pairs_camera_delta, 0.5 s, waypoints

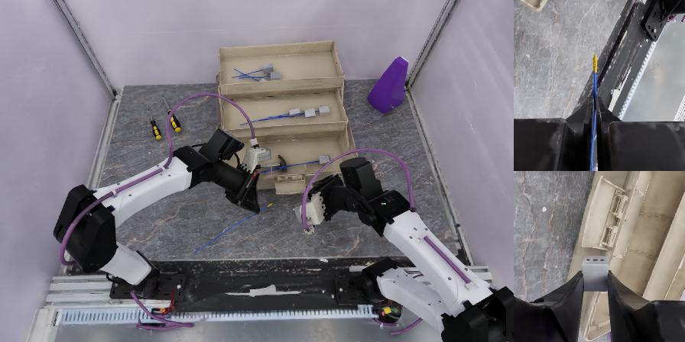R 158 50 874, -60 0 80, -34 -90 -25, 24. L 0 95 858, 75 43 50, 43 26 -86, 1. Camera 943, -2 -50 -86

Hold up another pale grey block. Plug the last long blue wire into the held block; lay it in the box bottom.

R: position x=-13 y=-9 z=-3 rotation rx=+2.9 ry=+0.3 rz=-4.6 grip=-24 | L: position x=+63 y=-21 z=-13 rotation rx=-5.5 ry=+4.1 rz=-4.2 grip=-1
